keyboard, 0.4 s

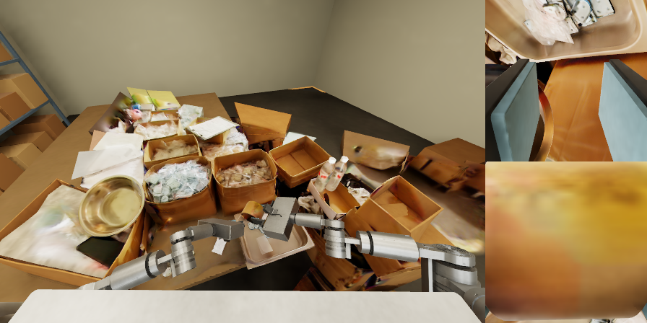R 60 606 373, -74 51 44, 47 -7 88, 58. L -27 646 350, 53 69 50, -85 39 36, 29. Base. Camera 855, 0 65 76, 100 1 0

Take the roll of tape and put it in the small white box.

R> d79 r6 w26 k6 e11 l4 x41 L> a23 f22 s10 k21 q27 l8
